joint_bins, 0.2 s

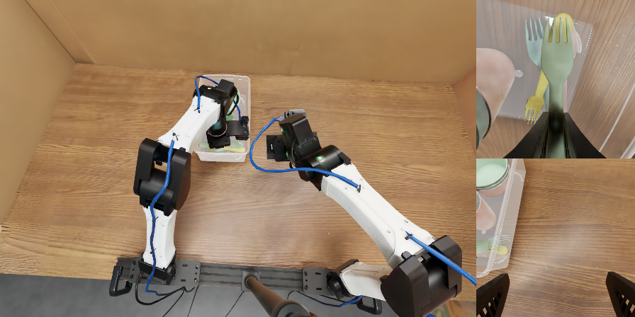R joints 30 89 67 -34 14 19, 373 -79 184, 63 9 -77, 14 -99 0, 90. L joints -17 124 102 -69 2 59, 398 122 83, -2 -3 -100, -97 -23 3, 14. Camera 29 50 862, 38 1 -92, 6 -100 1

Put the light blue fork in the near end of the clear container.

128 128 128 128 128 128 245 128 128 128 129 128 128 0
